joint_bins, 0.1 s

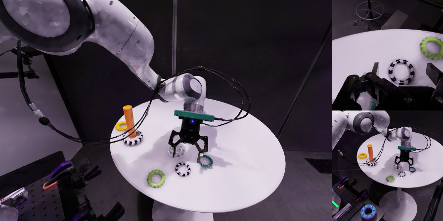R joints -5 53 -8 -78 -22 94 -32, 535 -227 52, -62 -35 -70, -50 87 1, 84. Camera 254 -418 454, 60 63 -48, 72 -69 -1

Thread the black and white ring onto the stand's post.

128 129 128 127 128 130 129 255
